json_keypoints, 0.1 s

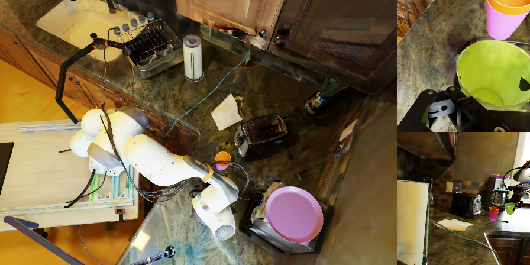R 494 -217 91, 2 66 -75, 99 -11 -7, 70. Camera 375 -519 1281, 5 45 -89, 100 -7 2
{"arm": {"points": [492.1, -296.8, 180.5, 449.8, -212.4, 93.9, 538.9, -222.1, 87.6]}}

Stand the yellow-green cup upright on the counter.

{"arm": {"points": [501.5, -305.3, 143.4, 478.3, -206.5, 74.8, 527.7, -208.0, 73.8]}}
